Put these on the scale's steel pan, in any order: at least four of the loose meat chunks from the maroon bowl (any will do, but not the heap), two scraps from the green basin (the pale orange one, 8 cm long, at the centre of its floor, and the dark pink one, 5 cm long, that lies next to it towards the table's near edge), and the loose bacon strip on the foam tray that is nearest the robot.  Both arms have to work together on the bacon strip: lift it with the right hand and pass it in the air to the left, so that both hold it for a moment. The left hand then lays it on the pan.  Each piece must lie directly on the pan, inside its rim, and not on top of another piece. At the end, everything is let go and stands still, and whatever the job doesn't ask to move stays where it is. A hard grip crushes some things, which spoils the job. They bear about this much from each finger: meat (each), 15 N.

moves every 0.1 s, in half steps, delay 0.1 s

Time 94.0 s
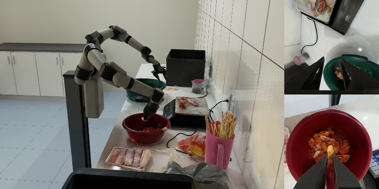C520 R505681638461589522539494592013e456597608 L540661769540591495412537471044e447571788

R561470543506532494500
R545480536504522494500
R547482538504520494500
R559482547506526494500
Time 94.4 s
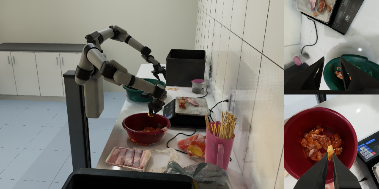C520 R514677645469590531559493581013e457595610 L540661769540591495412537471044e447571788

R557484547508524495500
R561484545506522494500
R567488543504526494500
R570486552507526492500
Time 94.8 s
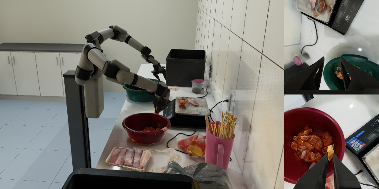C520 R524675652475589537571491569013e461596612 L540661769540591495412537471044e447571788

R570488554507524492500
R570490550506526494500
R563492545506524494500
R563494547506522494500
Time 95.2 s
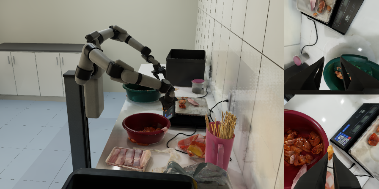C520 R537674661485589543582487556013e466597617 L540661769540591495412537471044e447571788

R567496547506522494500
R568496553506522494500
R541500537506512496500
R541502535506514496500
